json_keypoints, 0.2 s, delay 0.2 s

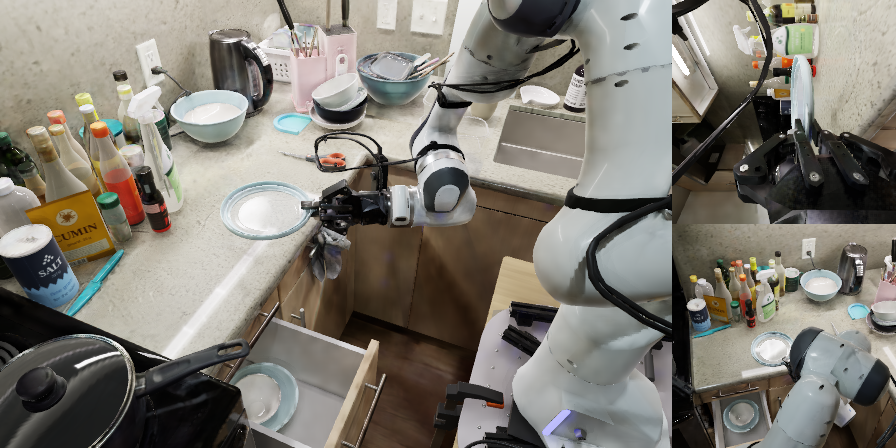R 530 -160 91, 89 46 1, 1 1 -100, 17. Camera 167 482 674, 32 -69 -65, -91 -42 0
{"arm": {"points": [423.5, -215.0, 89.4, 530.3, -160.6, 109.0, 530.5, -160.2, 72.3]}}

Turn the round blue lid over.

{"arm": {"points": [409.9, -210.4, 115.3, 514.1, -150.5, 123.0, 520.0, -162.1, 107.8]}}
